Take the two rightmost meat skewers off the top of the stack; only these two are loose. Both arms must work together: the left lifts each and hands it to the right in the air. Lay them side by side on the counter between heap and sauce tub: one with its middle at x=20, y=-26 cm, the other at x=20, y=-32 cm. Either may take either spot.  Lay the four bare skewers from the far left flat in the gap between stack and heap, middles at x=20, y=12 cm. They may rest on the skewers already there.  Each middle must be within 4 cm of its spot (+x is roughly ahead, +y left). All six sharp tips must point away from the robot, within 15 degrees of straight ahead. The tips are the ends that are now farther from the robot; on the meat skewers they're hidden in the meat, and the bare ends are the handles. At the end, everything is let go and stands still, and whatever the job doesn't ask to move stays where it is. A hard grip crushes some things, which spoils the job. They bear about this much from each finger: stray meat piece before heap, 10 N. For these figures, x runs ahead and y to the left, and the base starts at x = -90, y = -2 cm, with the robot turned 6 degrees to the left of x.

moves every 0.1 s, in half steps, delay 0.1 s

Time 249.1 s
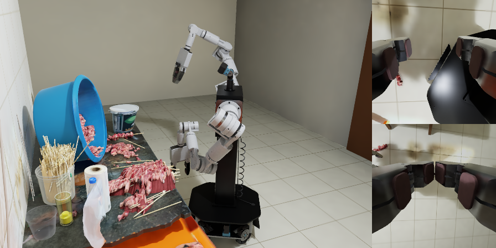C520 R478650910465594500464486592017e584583937 L489804804497597525593493535101e517732707 E495562

B503482476
B503482476
B503482476
B504481477
B504481477
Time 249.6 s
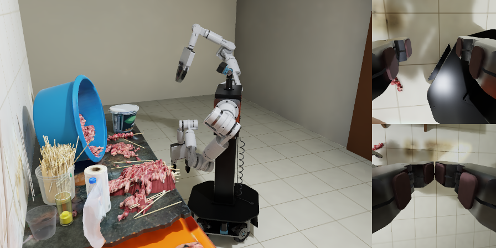C520 R485650920465594502469486594017e591583942 L490804814499597525595493531101e513732716 E495562

B504481477
B504482476
B504482476
B504482476
B503486482
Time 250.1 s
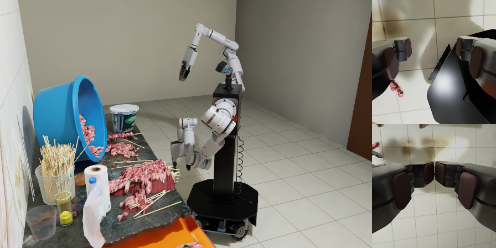C520 R491650930465594504474486595017e598583946 L491804824500597525596493526101e510732724 E495562

B501491488
B500495492
hold
hold
hold
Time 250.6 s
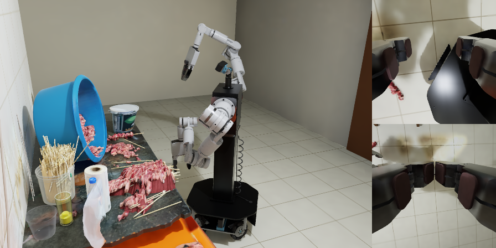C520 R494650934466594505476486596017e602583948 L492804828500597525597493524101e509732727 E495562

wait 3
L499502503501500497500e502502499
L496506506507496495500e512510491
L490512508512492491500e526522478
L481520505517490489500e540530469
L466530495521484488500e554538457
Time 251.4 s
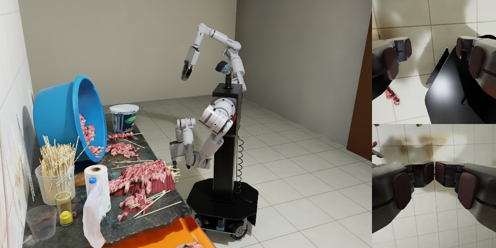C520 R495650934466594505476486596017e603583948 L489806830504594534595486527101e514736723 E495562

L450544474521478488500e568542447
L436560447518474491500e579540441
L423580411515470495500e589538435
L418598370510468498500e598532430
L421614326503466503500e606524429
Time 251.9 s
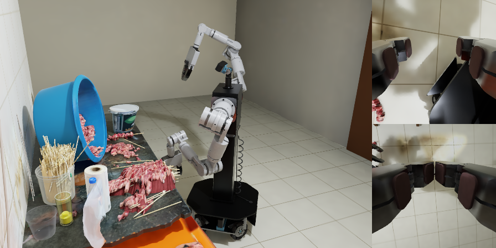C520 R495650934466594505476486596017e603583948 L470823813499587549586476545101e534745709 E495562

L434624290496466506500e609516430
L453626257488468507500e606506434
L474620239481472507500e599498440
L496604239479476508500e591490445
L512584255479480506500e581486453
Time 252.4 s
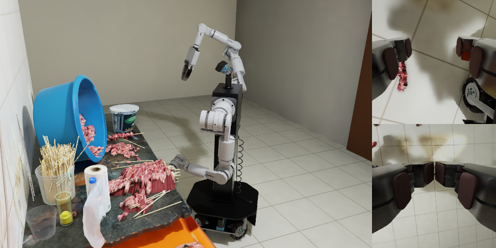C520 R495650934466594505476486596017e603583948 L457853751479591537573489568101e558747693 E495562

L524564287478486504500e565486463
L524542340482490504500e550486473
L519522406490494502500e532490484
L510508464e511496494
L502502493
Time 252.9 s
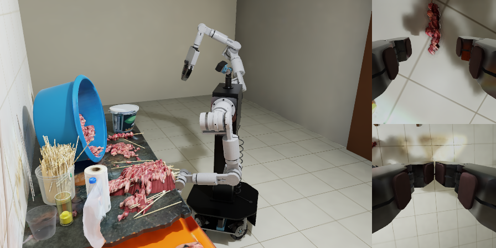C520 R494650934466594505476486596017e603583948 L463863715475594523567500575101e571745686 E495562

hold
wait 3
L499510503499500498466
L496522506497500499466
L492526507497500497505
L493526509e475506496
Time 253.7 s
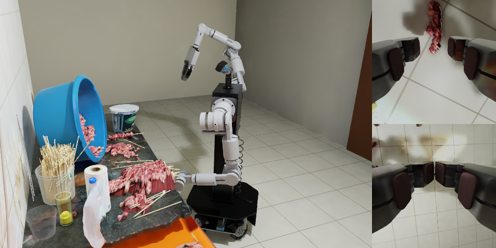C520 R494650934466594505476486596017e603583948 L462867715476595521567500575065e569745687 E495562

L491526510497500497500e476504494
L495522504
L494520506497500497500
L494524506
L491524510499500496500
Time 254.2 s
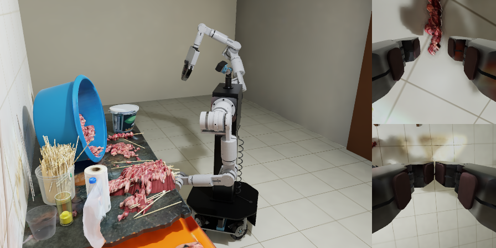C520 R495650934466594505476486596017e603583948 L460873717478596519567500575067e563747688 E495562

L495524508
L493520509497500499500
L496518506497498497500
L498516505e483502489
L494512506e484500485
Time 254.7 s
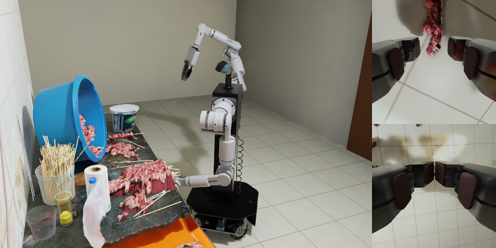C520 R495650934466594505476486596017e603583948 L458878720481597517566500575066e558748690 E495562

L498514501497502499500
L496512501
L495510504497500499500
L497510503
L497510503
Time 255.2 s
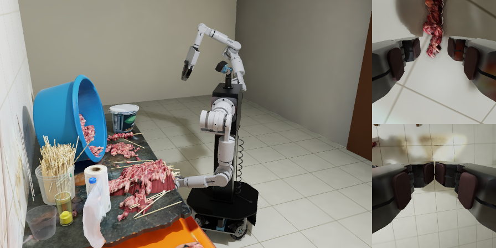C520 R495650934466594505476486596017e603583948 L458882720482597515566501575066e555748689 E495562

L499510503499498498500
L499508503
L497506503e488500490
L499506503e489500487
L499506498
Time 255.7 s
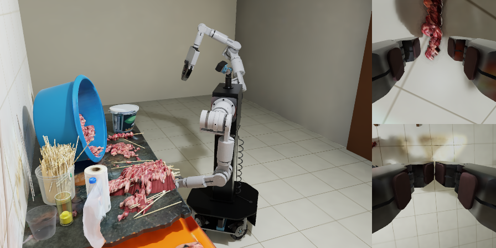C520 R495650934466594505476486596017e603583948 L457884721482597515566501575066e552748689 E495562

L500504500499500498500
L498504501
L496504501
L499504503
L499504503
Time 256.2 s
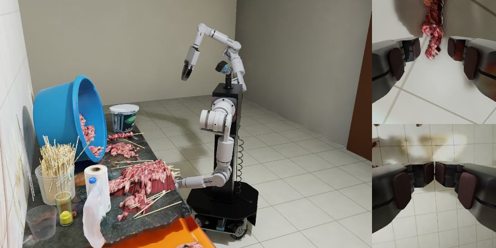C520 R495650934466594505476486596017e603583948 L457885721483597515566500575066e551748689 E495562

L498504501497500499500
L498504501
L498504501
L501504502e492500490
L499504503e492500490
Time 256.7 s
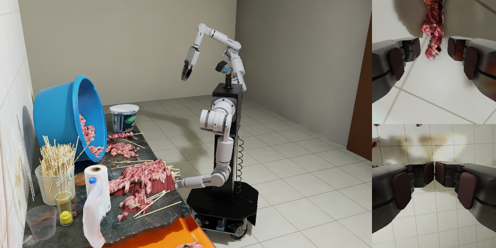C520 R495650934466594505476486596017e603583948 L457886722483598514566500575066e550748689 E495562

L497504499
hold
hold
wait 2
L500512500
L501524502
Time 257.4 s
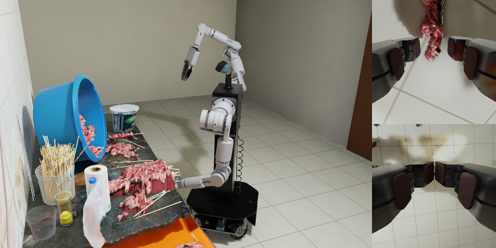C520 R495650934466594505476486596017e603583948 L457888722483598513566501575066e548748689 E495562

L501528502
L499526503
L498522501
L498520501
L499518503
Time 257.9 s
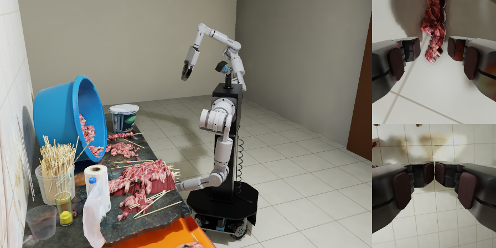C520 R495650934466594505476486596017e603583948 L456894721483598513566501575066e546748690 E495562

L499516503
L501514502
L500510500
L500510500500500500496
L500510500
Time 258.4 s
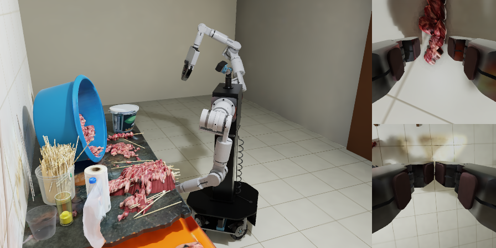C520 R495650934466594505476486596017e603583948 L456898721483598513566501575059e544748691 E495562

L500510500
L501510502
L501508502
L500508500
L500508500e489498493
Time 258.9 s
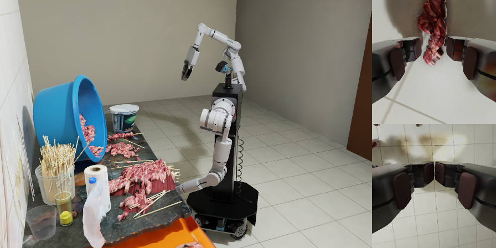C520 R495650934466594505476486596017e603583948 L456900721483598513566501575062e542748691 E495562

L500506500e489498493
L500506500
L500506500
L500504500
L500504500
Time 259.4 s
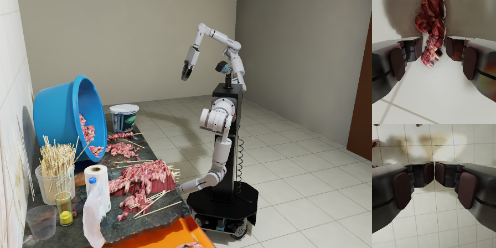C520 R495650934466594505476486596017e603583948 L456902722484598514566501575062e541748691 E495562

hold
L500502500
L500504500
L500504500
L498504501
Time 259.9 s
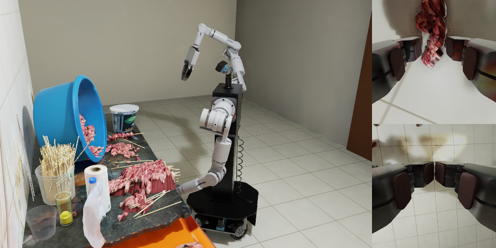C520 R495650934466594505476486596017e603583948 L456903722484598513566501575061e541748691 E495562

L500506500
L500506500
L500504500
hold
hold
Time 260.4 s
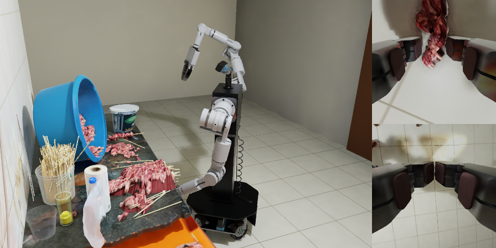C520 R495650934466594505476486596017e603583948 L456904722483598513566501575061e540748691 E495562

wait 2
L499500503
L499500504
L499500504
L498500505
L498500505
L498500505
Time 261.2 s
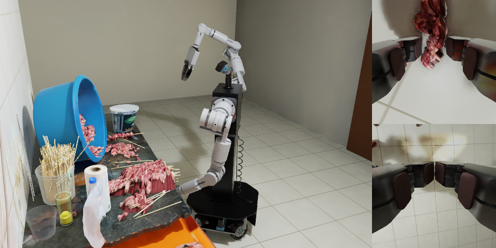C520 R495650934466594505476486596017e603583948 L456904723484598514566501575061e539748692 E495562

L499500504
L501500502500500500483
L501500502499500498483
hold
hold
